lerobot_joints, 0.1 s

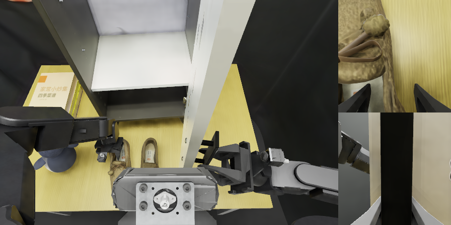R joints -37 67 78 -138 -47 10 -30, 191 -76 491, 13 93 34, 99 -13 0, 30. L joints 59 -30 -114 69 -68 -33 60, 343 238 55, -43 3 -90, 6 100 0, 52. Camera 61 -1 886, 52 -1 -85, -1 -100 1
{"right_j1.pos": -37.4, "right_j2.pos": 67.4, "right_j3.pos": 78.3, "right_j4.pos": -138.4, "right_j5.pos": -47.1, "right_j6.pos": 9.6, "right_j7.pos": -29.8, "right_grip.pos": 30, "left_j1.pos": 59.4, "left_j2.pos": -30.0, "left_j3.pos": -113.7, "left_j4.pos": 69.2, "left_j5.pos": -68.5, "left_j6.pos": -32.5, "left_j7.pos": 59.6, "left_grip.pos": 52}

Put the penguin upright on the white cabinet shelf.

{"right_j1.pos": -37.3, "right_j2.pos": 67.2, "right_j3.pos": 78.4, "right_j4.pos": -138.2, "right_j5.pos": -47.0, "right_j6.pos": 9.3, "right_j7.pos": -29.7, "right_grip.pos": 0, "left_j1.pos": 61.6, "left_j2.pos": -31.8, "left_j3.pos": -113.4, "left_j4.pos": 74.0, "left_j5.pos": -68.4, "left_j6.pos": -35.1, "left_j7.pos": 60.3, "left_grip.pos": 54}
